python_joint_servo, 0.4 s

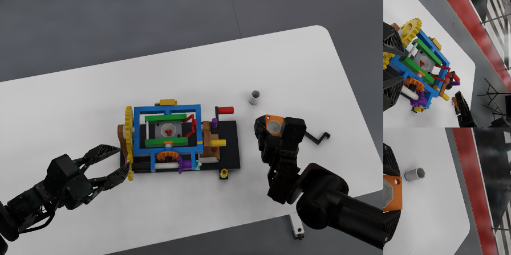R joints 152 -117 -118 -111 -82 -9 -57, 521 -328 96, 81 -23 -54, -32 -95 -6, 50. L joints -75 76 -89 -131 66 21 -3, 437 82 239, 47 -71 -52, -87 -49 -11, 34. Camera 149 -28 1099, 36 -7 -93, -18 -98 0
right.servo_j([2.656, -2.040, -2.052, -1.942, -1.435, -0.163, -0.995])
right.gripper.move(0.050)
left.servo_j([-1.309, 1.327, -1.549, -2.289, 1.147, 0.366, -0.059])
left.gripper.move(0.034)

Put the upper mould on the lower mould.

right.servo_j([2.564, -1.893, -2.045, -2.102, -1.639, -0.169, -0.936])
right.gripper.move(0.037)
left.servo_j([-1.238, 1.377, -1.595, -2.264, 0.959, 0.147, -0.132])
left.gripper.move(0.035)
